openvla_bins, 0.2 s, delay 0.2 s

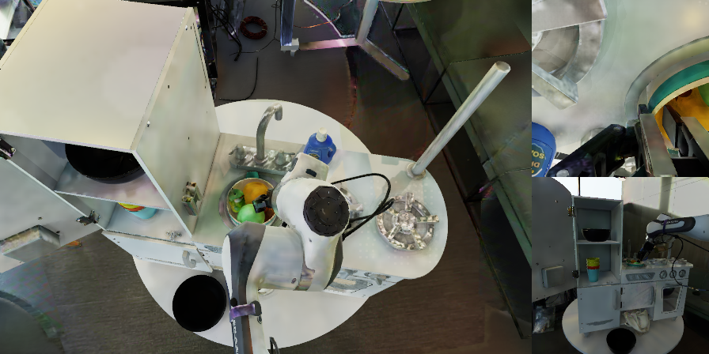R 20 40 809, -20 -3 98, -93 33 -18, 20. Camera 1210, 0 -45 -89

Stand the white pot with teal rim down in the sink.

128 128 128 128 128 128 58
